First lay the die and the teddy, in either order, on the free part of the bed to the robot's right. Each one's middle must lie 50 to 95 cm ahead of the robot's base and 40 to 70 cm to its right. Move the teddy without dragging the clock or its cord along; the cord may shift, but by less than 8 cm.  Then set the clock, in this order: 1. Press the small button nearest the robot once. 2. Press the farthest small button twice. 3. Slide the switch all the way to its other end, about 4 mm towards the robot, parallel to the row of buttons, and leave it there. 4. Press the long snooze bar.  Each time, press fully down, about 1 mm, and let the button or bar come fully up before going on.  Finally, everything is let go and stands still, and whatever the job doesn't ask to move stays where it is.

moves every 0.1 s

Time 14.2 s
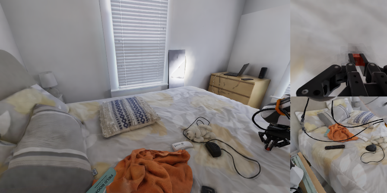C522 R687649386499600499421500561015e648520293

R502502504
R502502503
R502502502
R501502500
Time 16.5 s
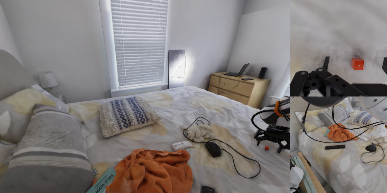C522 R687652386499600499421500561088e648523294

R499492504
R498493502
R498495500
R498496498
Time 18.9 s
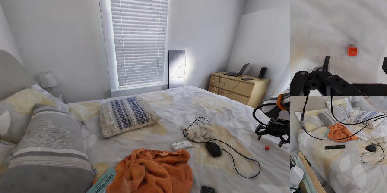C522 R687640388499600501421499561088e647516292

R483432500500507501500
R466437505500510501500
R452446509501512502500
R446465510501513501500
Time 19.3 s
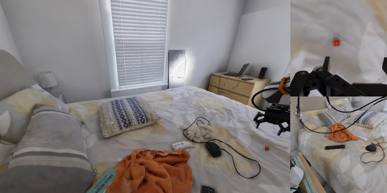C522 R678621392498600504426496567088e642505289

R447482510501513501500
R452494510500512501500
R470500507500509500500
R473501510501510500500
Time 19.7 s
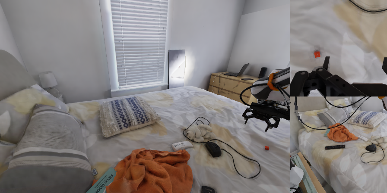C522 R663618395498600504433495574088e635501288

R471501513502511500500
R464501517503512500500
R472501515503509500500
R470502517503509500500
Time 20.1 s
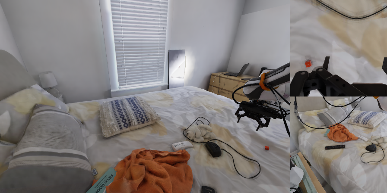C522 R653617398497600505439494579088e631501289

R468502518503510500500
R464503521504512500500
R473503519503509499500
R470504521503509499500
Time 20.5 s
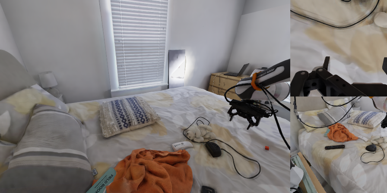C522 R643617400497600507446492584088e627501289

R468505523503510500500
R463506527504511500500
R473506525504509500500
R471508526504508499500
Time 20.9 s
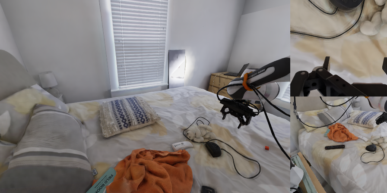C522 R633616403497600509453491588088e622502289

R468508528504509499500
R462508530504510499500
R471508527503508499500
R469510527503507500500
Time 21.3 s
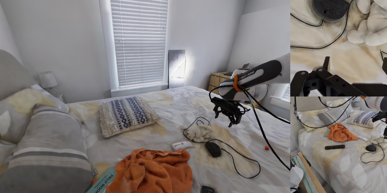C522 R623616407498599511459489591088e618504290

R467512528503507500500
R464513529503507500500
R471513525502506500500
R472515524501504499500
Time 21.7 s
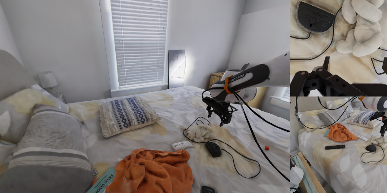C522 R612618412498599513464487593088e613509292

R476516522501503499500
R478516521
R480516518
R484514516
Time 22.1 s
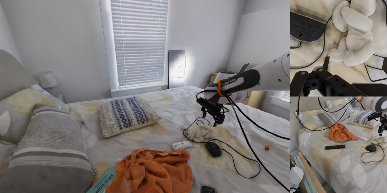C522 R606620415498599514465486593088e611513294

R487513514
R490512513
R492512512
R492512511
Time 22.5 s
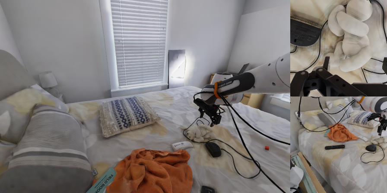C522 R602622417498599514465486593088e610517295

R492513510
R491513510
R493512509
R495510508
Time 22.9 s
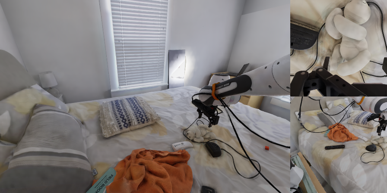C522 R600624418498599514465486593088e609519295

R497508507
R499507506
R499506506
R499505507
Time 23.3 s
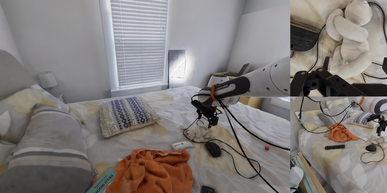C522 R600626418498599513466487593088e609522296

R499501508
R499498507
R500495505
R501495502
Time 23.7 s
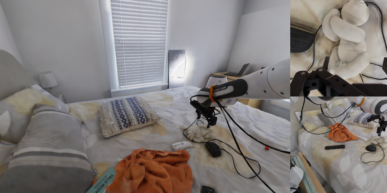C522 R599626419499599514467487593088e609524297

R502497500
R502499499
R502500498
R501500498
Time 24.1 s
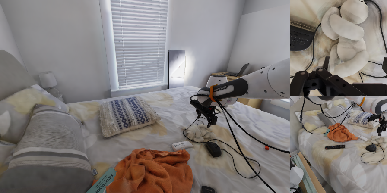C522 R600626420499599514466486593088e609524297

R500500498
R499500498
R499500498
R498500498
R499500498
R499500498
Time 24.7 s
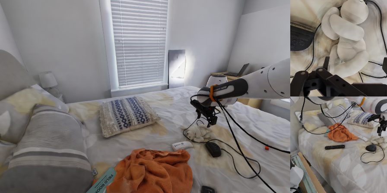C522 R599626420499599514466487593088e609524297

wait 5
R500498499
R498510502
R496521505
R496534508500499500500
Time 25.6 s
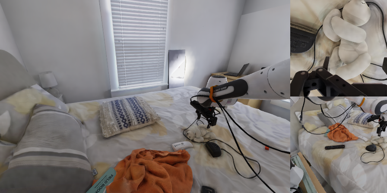C522 R599628419499599513466487593088e609526297

R497542511
R498538513
R499535515
R498529516
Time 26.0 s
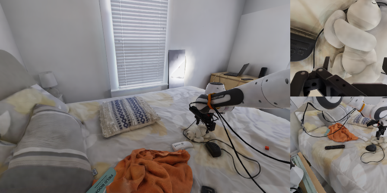C522 R599638419499599511466489593088e609533298

R498524516
R497521514
R497518512
R497516510
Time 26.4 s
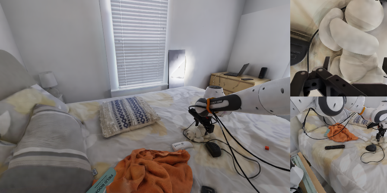C522 R599643421499599512466488593088e610540299

R497515509
R497512508
R497512508
R497513507
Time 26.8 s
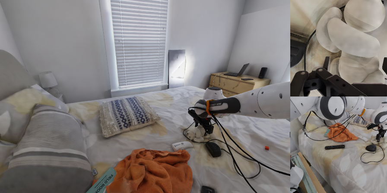C522 R599645421499599513466488593088e611544299

R497513507
R497511506
R497509505
R497507505
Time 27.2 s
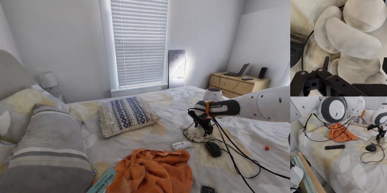C522 R599647422499599513466488593088e611547299

R497505504
R497505504
R497503505
R497499506
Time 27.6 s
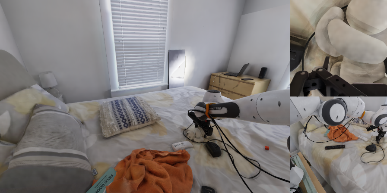C522 R599650422499599512466488593088e612550299

R497495507
R498493506
R499493504
R501496501
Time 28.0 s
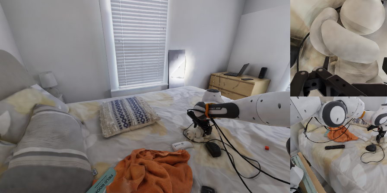C522 R598648423498599514466487593088e612552299

hold
R501501498
R501501498
R501501498
R501501498
R500501498
R500501498
hold
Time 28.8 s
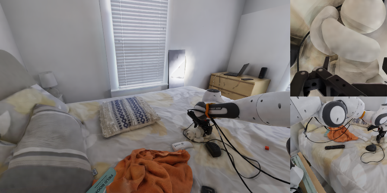C522 R598648423499599514466487593088e612552299

hold
hold
R499498500
R499498500
R499498500500500500460
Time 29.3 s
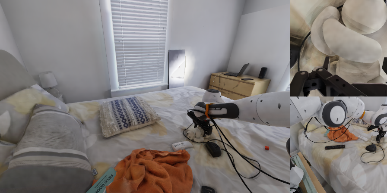C522 R598649423499599513466487593087e612552299

R499498500500500500460
R500498501500500501460
R500499500500500501460
R500499500500500501460
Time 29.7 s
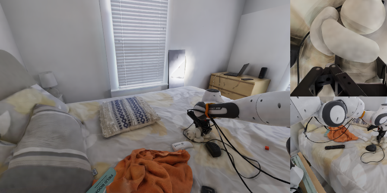C522 R598648423499599513466487593059e612552299

R500500500500500501460
R500501500500500501460
R499501500500500501460
R499501500500500501460
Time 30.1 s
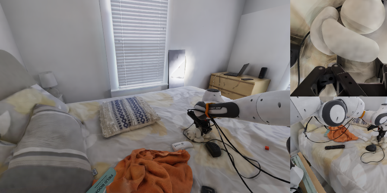C522 R598648423499599513466487593053e612551299

hold
hold
hold
hold
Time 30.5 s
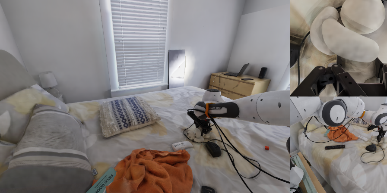C522 R598648423499599513466487593053e612551299

R499493500
R499485501
R499473501
R499461501
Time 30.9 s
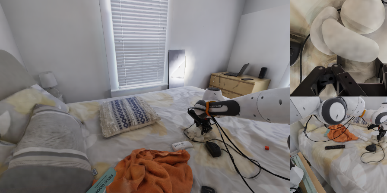C522 R599646423499599513466487593053e612549299

R498453500
R497448498
R497450496
R498453493
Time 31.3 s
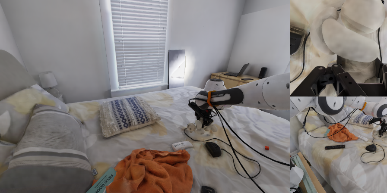C522 R598631425498599515467485593053e611537299

R499468492498498499490
R500482491498498499490
R501492492498498498490
R501498493498498498490
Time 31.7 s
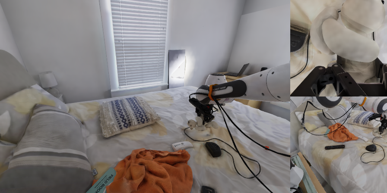C522 R598625424497599515467485593053e610531298

R501499496499498498490
R502497498
R502496499
R502496500
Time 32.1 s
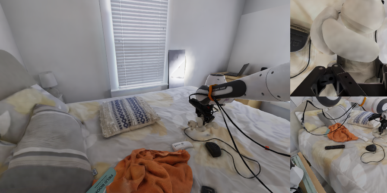C522 R598625423498599514466486593053e610530298

R501497500
hold
hold
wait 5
R514500500500501500490
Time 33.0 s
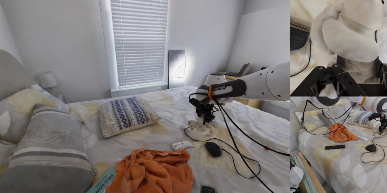C522 R598624423499599514465487593053e610529298

R528499500500502500490
R542499499500504500490
R549498499500505501490
R550497499501505502490
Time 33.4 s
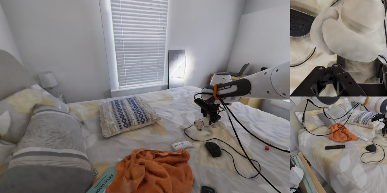C522 R610624422501599513469488594053e613528298

R548497499502506502490
R545497499503506502490
R544497500503507502490
R530498500503505502490
